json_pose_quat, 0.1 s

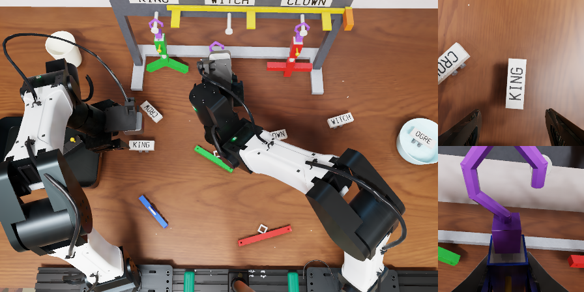R 452 47 178, 96 1 -28, 3 -100 9, 23. L 319 266 98, 5 -43 -90, -100 -7 -2, 53. Camera 10 43 892, 34 1 -94, 1 -100 0
{"right": {"position": [0.452, 0.047, 0.178], "rotation": [0.024, 0.799, 0.039, 0.600], "gripper": 0.023}, "left": {"position": [0.319, 0.266, 0.098], "rotation": [0.141, 0.711, -0.668, 0.168], "gripper": 0.053}}

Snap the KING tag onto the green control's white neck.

{"right": {"position": [0.464, 0.051, 0.187], "rotation": [0.010, 0.790, 0.007, 0.613], "gripper": 0.007}, "left": {"position": [0.318, 0.267, 0.090], "rotation": [0.148, 0.700, -0.682, 0.150]}}
